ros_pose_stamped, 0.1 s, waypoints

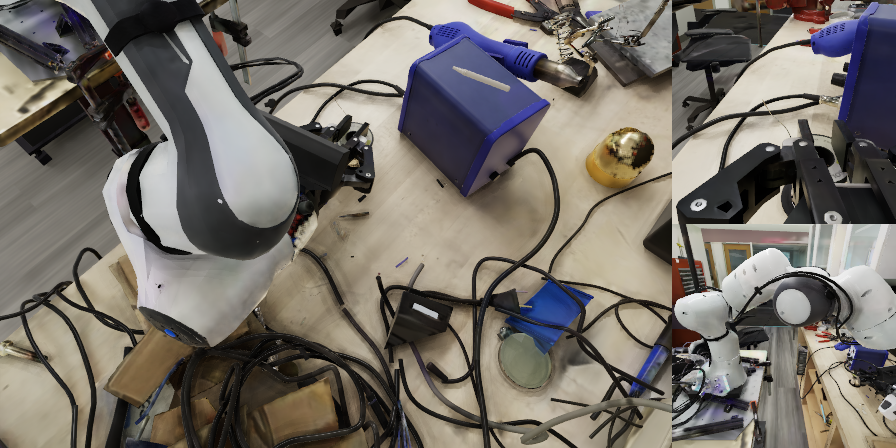R 588 -5 76, -20 94 -26, 98 21 0, 22. Camera 824 -305 555, -30 33 -89, 75 66 0
pose: {position: {x: 0.5882, y: -0.0047, z: 0.0756}, orientation: {x: -0.499, y: -0.617, z: -0.383, w: 0.473}}
gripper: {position: 0.0215}

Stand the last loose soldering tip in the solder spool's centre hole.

pose: {position: {x: 0.5877, y: -0.0034, z: 0.0763}, orientation: {x: -0.494, y: -0.620, z: -0.382, w: 0.475}}
gripper: {position: 0.0223}
